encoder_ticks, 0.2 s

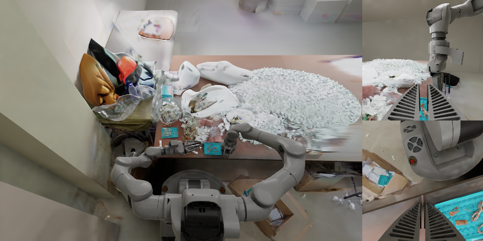R joints 15 -57 -110 -103 -18 22 66, 447 -224 14, -1 -1 -100, 33 95 -1, 7. L joints 13 46 118 -71 -78 -55 -40, 475 -31 126, 21 -98 0, -98 -21 0, 16. Camera -131 50 1296, 57 3 -82, 2 -100 -3
2223,1398,795,882,1847,2293,2798,7,2201,2573,3387,1241,1164,1419,1594,16

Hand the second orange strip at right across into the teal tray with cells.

2223,1398,795,882,1847,2293,2798,9,2201,2573,3387,1241,1164,1419,1594,17
